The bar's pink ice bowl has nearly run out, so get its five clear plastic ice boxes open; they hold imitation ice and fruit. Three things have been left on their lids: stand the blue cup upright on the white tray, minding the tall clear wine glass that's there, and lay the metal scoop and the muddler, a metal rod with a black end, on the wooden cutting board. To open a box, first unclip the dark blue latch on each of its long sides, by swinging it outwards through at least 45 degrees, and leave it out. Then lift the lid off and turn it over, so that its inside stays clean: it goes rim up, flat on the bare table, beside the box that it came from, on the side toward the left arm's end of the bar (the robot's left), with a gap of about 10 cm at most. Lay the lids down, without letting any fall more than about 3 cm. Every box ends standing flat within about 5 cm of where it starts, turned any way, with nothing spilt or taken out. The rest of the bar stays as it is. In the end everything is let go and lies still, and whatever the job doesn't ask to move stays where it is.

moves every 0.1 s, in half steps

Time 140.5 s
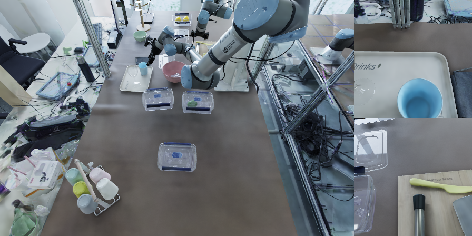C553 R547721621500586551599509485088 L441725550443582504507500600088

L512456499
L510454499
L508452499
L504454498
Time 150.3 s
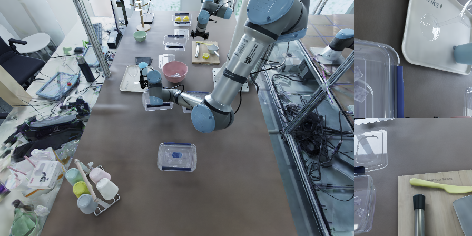C553 R547721621500586551599509485088 L462729493493579561492439579032

L499518528
L499522528
L499524526
L499528524
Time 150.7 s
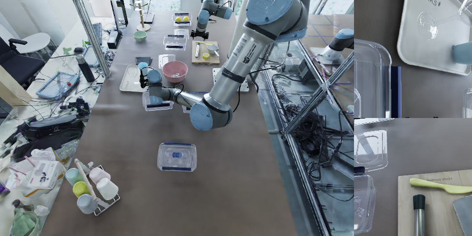C553 R547721621500586551599509485088 L462731496493579561492438578032

L500528518
L500528516
L501514510
L502502504
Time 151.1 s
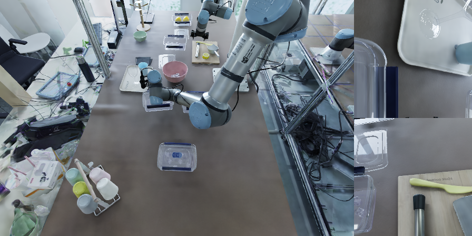C553 R547721621500586551599509485088 L462734497493579561492439579032

L502484500
L502472496
L503462492
L501466490
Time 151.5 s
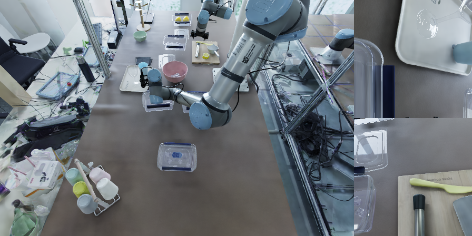C553 R547721621500586551599509485088 L462731497494579561492439578032

L502470482
L501474474
L502484466
L504490459
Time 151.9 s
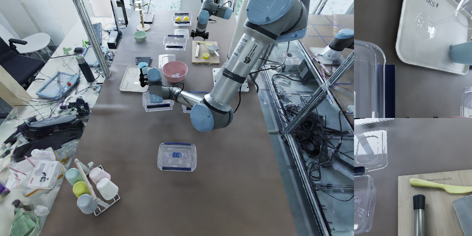C553 R547721621500586551599509485088 L462728494494579561492439579032

L503496457
L505498455
L505500455
L505500455
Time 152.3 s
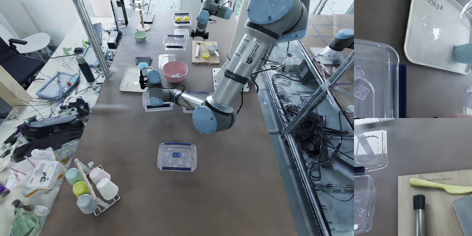C553 R547721621500586551599509485088 L463728489494579561492439579032

L505502453
L503502453
L503502453
L503502453
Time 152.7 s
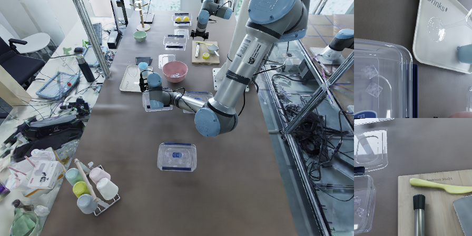C553 R547721621500586551599509485088 L463728484494579561492439579032

L505502453
L505500453
L505500455
L505500455
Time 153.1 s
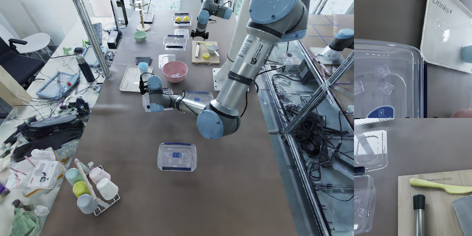C553 R547721621500586551599509485088 L464728478494579561492439579032

L505502455
L505502453
L503502453
L503502453
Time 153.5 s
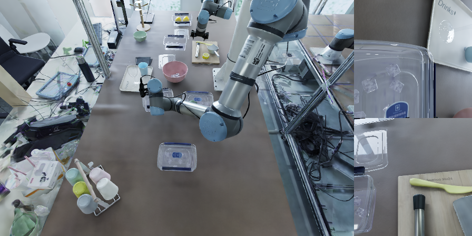C553 R547721621500586551599509485088 L464728472494579561492439579032

L503502453
L505502453
L505502453
L505502455
